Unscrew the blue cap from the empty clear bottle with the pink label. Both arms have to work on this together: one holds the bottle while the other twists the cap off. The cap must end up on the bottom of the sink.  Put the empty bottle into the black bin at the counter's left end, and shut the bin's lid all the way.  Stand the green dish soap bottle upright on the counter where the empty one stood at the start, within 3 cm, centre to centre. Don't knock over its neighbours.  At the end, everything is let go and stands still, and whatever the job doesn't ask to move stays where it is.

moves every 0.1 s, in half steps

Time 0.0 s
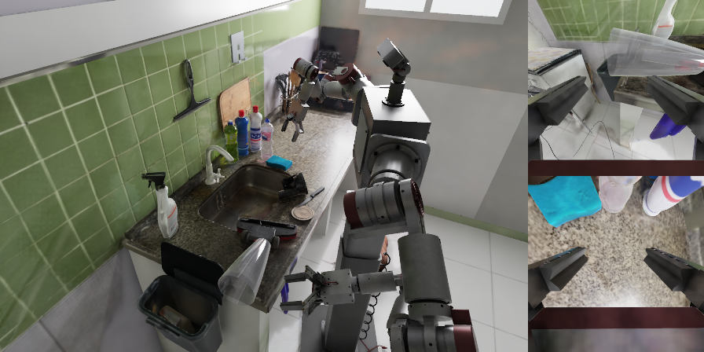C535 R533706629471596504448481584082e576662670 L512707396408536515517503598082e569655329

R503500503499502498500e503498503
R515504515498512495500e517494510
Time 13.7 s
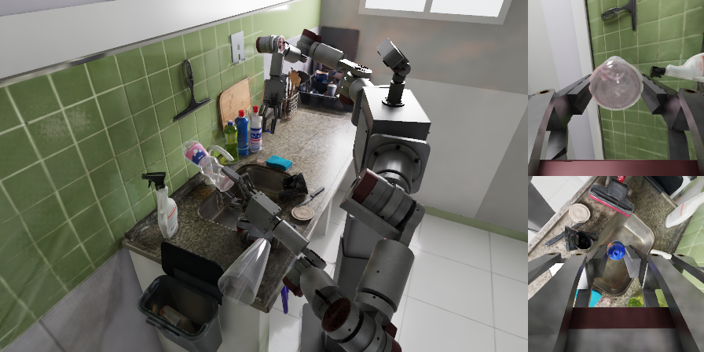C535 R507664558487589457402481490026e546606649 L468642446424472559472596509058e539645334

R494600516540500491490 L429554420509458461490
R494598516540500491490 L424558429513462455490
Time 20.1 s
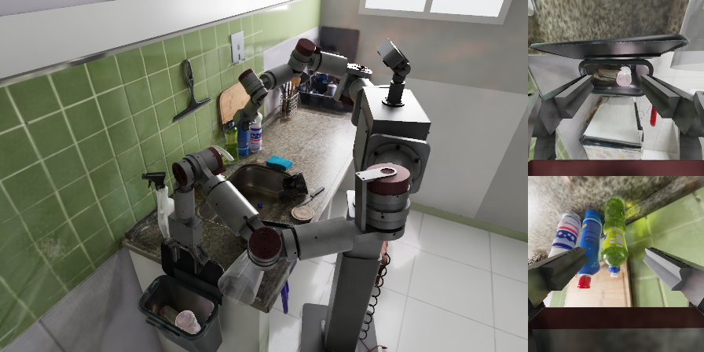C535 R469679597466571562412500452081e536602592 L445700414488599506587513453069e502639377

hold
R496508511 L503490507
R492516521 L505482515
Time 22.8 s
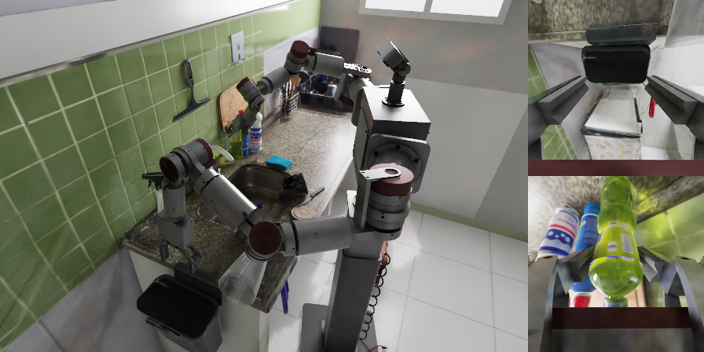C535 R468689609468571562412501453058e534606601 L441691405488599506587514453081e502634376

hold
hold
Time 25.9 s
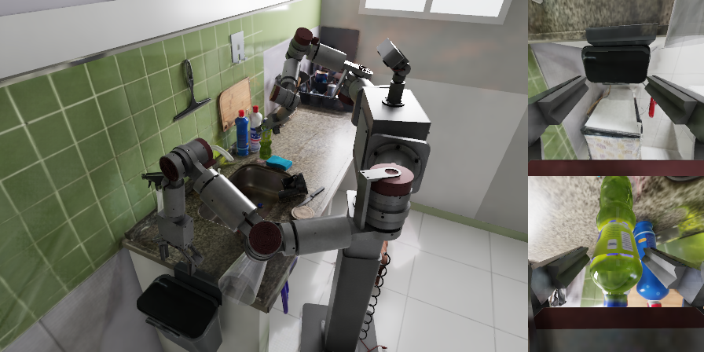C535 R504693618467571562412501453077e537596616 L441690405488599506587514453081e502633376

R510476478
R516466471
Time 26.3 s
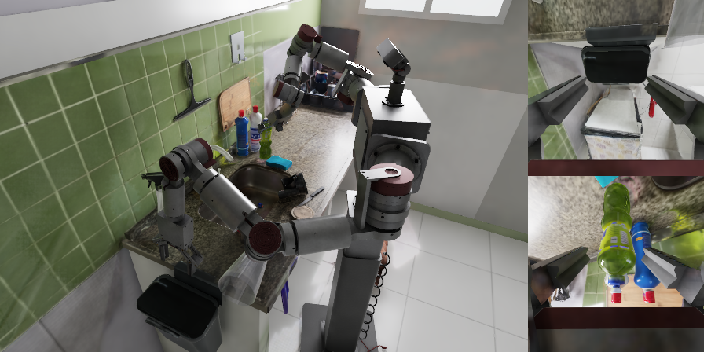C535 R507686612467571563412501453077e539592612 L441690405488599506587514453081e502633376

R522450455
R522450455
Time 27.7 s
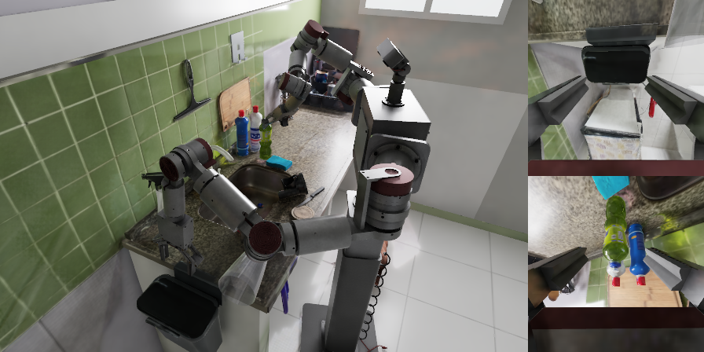C535 R512676603467571563412501453081e542587605 L441690405488599506587514453081e502633376

hold
hold
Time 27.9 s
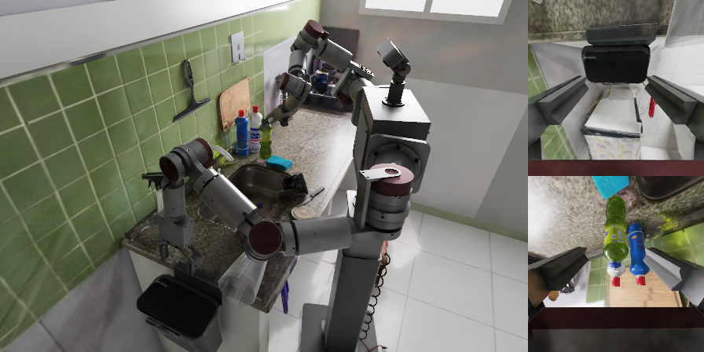C535 R512676603467571563412501453081e542587605 L441690405488599506587514453081e502633376

hold
hold
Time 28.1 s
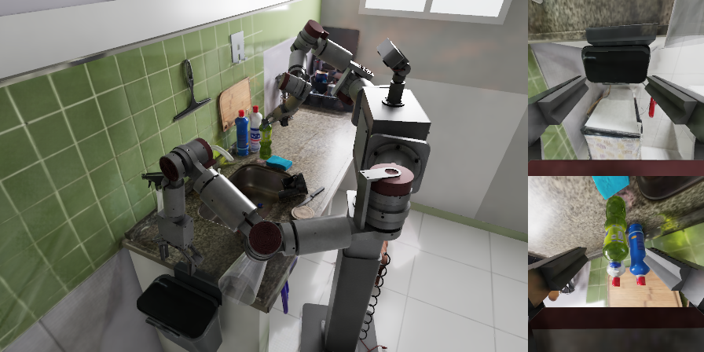C535 R512676603467571563412501453081e542587605 L441690405488599506587514453081e502633376

done
